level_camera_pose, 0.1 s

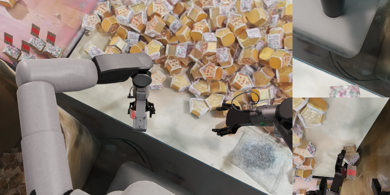R 233 891 224, -57 81 16, -26 0 -96, 65. L -18 1070 289, -1 96 -27, -100 0 3, 62. Camera 1101, 0 95 32, 100 0 0
R558723306443581516474500404065 L495768322499596473400500503062

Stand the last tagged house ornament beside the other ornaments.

R558723306443581516474500404066 L495768322499596473400499503060
